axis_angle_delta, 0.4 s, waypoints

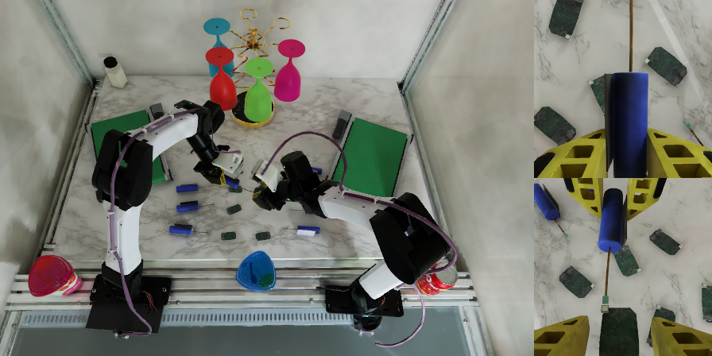R 274 -16 81, 31 68 -66, 91 -41 1, 40. L 314 89 67, -25 -39 -89, -90 43 7, 22. Camera -175 -30 946, 49 0 -87, 4 -100 3

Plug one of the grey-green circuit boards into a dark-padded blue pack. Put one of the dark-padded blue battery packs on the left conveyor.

right position: -0.6 -3.3 2.8; rotation: -0.66 0.46 0.59 4.4; gripper: 4.0
left position: 1.7 4.0 0.5; rotation: 0.34 -0.17 0.93 6.3; gripper: 0.0
